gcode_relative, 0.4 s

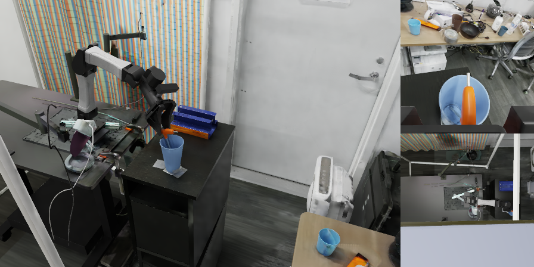R 476 -110 153, 72 -44 -54, -32 -90 30, 37. Camera 982 -1000 872, -30 76 -58, 93 38 2

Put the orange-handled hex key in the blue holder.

G91 G1 X-0.3 Y0.3 Z-0.1 A0.0 B0.0 C0.0 S37.1
